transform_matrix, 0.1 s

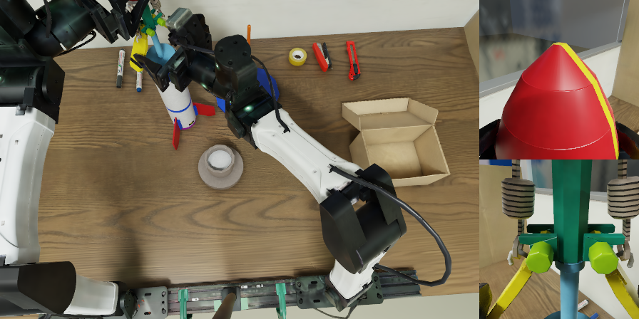R 474 104 360, 60 80 5, 80 -60 1, 97. L 481 111 488, 67 -75 0, -75 -66 1, 68. Camera 54 -25 835, 34 -2 -94, -7 -100 0
right matrix: -0.039 0.797 0.602 0.474 -0.028 -0.603 0.797 0.104 0.999 0.014 0.046 0.360; gripper: 0.097
left matrix: 0.005 -0.747 0.665 0.481 0.008 -0.665 -0.747 0.111 1.000 0.009 0.003 0.488; gripper: 0.068

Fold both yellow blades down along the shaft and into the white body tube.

right matrix: -0.012 0.798 0.603 0.482 -0.003 -0.603 0.798 0.109 1.000 0.008 0.010 0.335; gripper: 0.055
left matrix: 0.003 -0.748 0.664 0.481 0.008 -0.664 -0.748 0.111 1.000 0.008 0.004 0.488; gripper: 0.027
